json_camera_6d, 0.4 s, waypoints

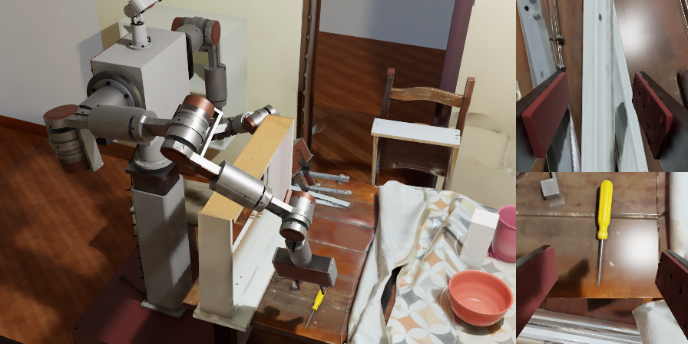R 145 311 1610, 22 58 79, 92 14 -36, 60. L 178 49 2143, 46 85 26, -50 49 -72, 42. Camera 1296, 0 -83 -56
{"right": {"position": [0.145, 0.311, 1.610], "rotation": [0.315, -0.803, 0.506, 0.924, 0.138, -0.356], "gripper": 0.060}, "left": {"position": [0.178, 0.049, 2.143], "rotation": [0.736, -0.197, -0.647, -0.500, 0.485, -0.717], "gripper": 0.042}}

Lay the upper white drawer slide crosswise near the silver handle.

{"right": {"position": [0.145, 0.310, 1.610], "rotation": [0.313, -0.803, 0.508, 0.925, 0.137, -0.355], "gripper": 0.059}, "left": {"position": [0.177, 0.061, 2.152], "rotation": [0.733, -0.192, -0.653, -0.508, 0.483, -0.713], "gripper": 0.000}}
